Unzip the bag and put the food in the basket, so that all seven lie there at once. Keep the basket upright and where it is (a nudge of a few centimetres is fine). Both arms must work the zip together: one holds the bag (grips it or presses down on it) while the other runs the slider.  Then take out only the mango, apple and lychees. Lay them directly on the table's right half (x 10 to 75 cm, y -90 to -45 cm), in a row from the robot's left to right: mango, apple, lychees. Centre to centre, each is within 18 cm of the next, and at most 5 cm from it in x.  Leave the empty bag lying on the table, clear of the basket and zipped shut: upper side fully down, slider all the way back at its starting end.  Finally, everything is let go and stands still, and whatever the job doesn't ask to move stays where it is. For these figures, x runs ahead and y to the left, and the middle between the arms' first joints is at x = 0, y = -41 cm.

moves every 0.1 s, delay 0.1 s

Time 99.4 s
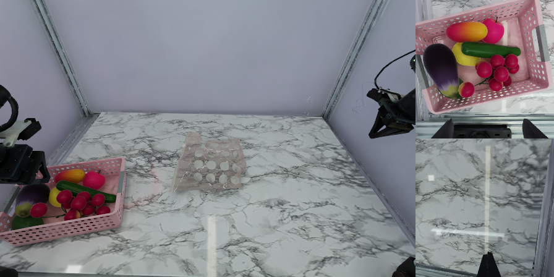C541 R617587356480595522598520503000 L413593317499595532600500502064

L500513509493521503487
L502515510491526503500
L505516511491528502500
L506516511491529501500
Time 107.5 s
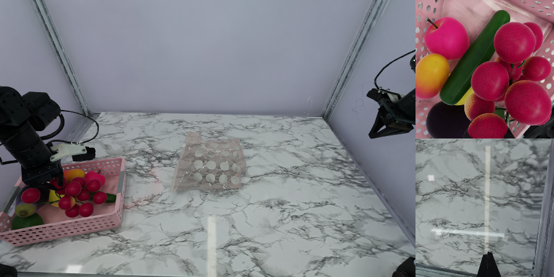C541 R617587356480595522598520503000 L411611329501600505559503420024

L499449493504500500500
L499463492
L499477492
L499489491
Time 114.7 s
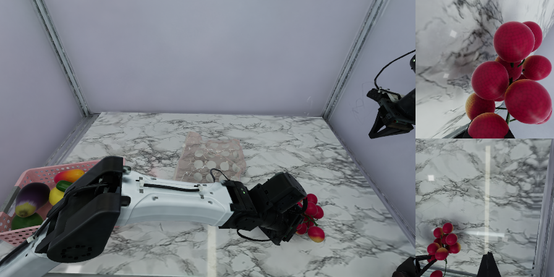C541 R617588356480595522598520503000 L569630315572566520550430551024

L518505506503496493500
L516502505503497493500
L515500504503497493500
L513499503503498493500
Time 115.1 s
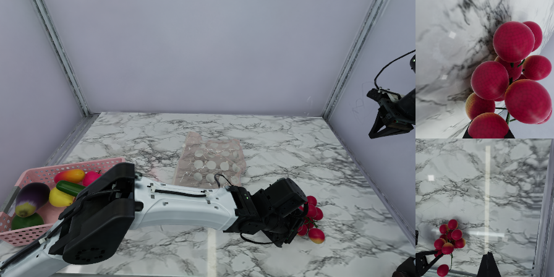C541 R617588356480595522598520503000 L571635316573565521549429551024

L512501502502498494500
L511503502502498494500
L510505502502498495500
L509506501502498495500
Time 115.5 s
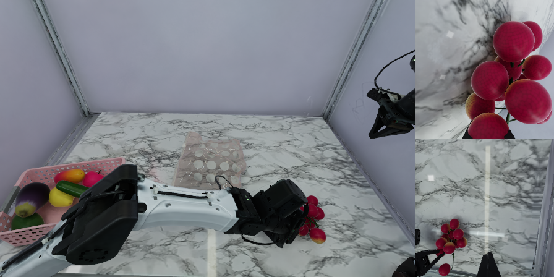C541 R617588356480595522598520503000 L572636316574564522547428551024

L508506501502498496500
L507505501502498496500
L506505501501498497500
L506505501501497497500
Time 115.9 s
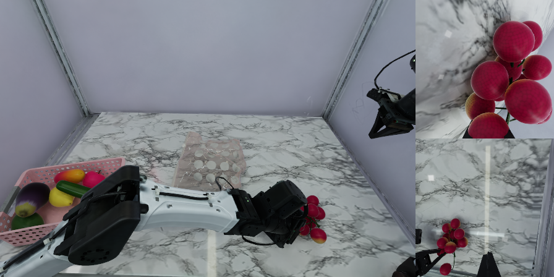C541 R617588356480595522598520503000 L573636317575563522546427550024

L506504501501497497500
L506504501501498497500
L505504500501498498500
L503504499
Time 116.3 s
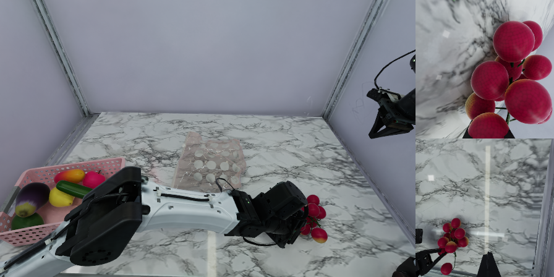C541 R617588356480595522598520503000 L574636317576561523544426550024

L501503499
L499503499
L499503499
L499502499
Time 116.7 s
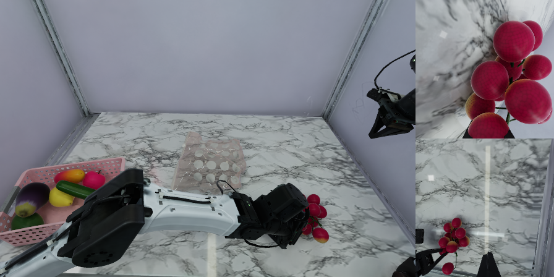C541 R617588356480595522598520503000 L575636317576560525543425550024

L499502499
L499502499
L499503499
L499502499
L499502499
L499502499
L499502499
L499502499
L499502499
L499502499
L499502499
L498502499
L499502499
L499502499500500500524
L499502499500500500524
L499501500500500500518
L500497501
